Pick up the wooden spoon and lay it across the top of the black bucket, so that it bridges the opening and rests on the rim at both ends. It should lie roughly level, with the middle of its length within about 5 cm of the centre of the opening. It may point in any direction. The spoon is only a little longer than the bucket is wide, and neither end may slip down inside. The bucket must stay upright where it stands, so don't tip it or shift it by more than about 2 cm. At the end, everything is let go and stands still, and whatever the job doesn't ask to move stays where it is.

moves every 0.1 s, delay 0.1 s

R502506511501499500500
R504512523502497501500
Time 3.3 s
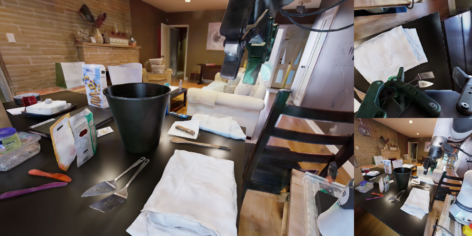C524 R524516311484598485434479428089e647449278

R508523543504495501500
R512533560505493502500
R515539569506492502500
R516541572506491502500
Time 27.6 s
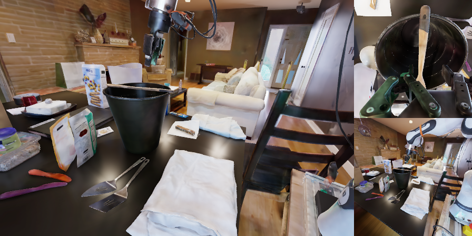C524 R475518407476597506475500403057e578440322

hold
hold
hold
hold
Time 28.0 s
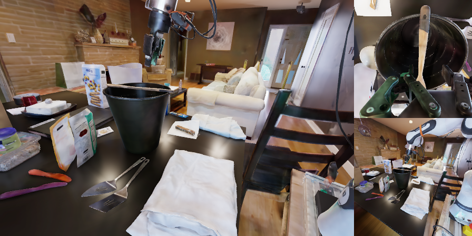C524 R475518407476597506475500403057e578440322

hold
hold
hold
hold
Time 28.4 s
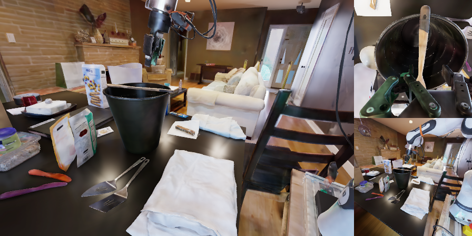C524 R475518407476597506475500403057e578440322

hold
hold
hold
hold
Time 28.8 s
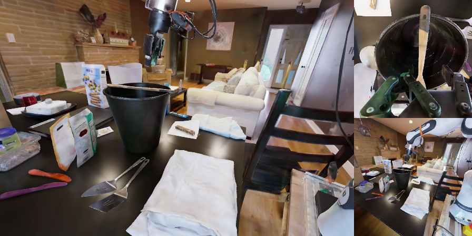C524 R475518407476597506475500403057e578440322

done
